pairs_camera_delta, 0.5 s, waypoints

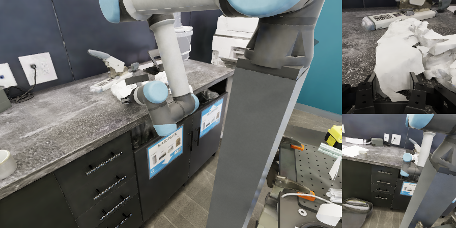R -187 -71 863, -49 1 87, 83 -28 47, 43. Camera 422, 0 -85 -52

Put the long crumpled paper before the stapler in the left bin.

position x=+5 y=-17 z=-58 rotation rx=+5.1 ry=+1.7 rz=+4.3 grip=-40
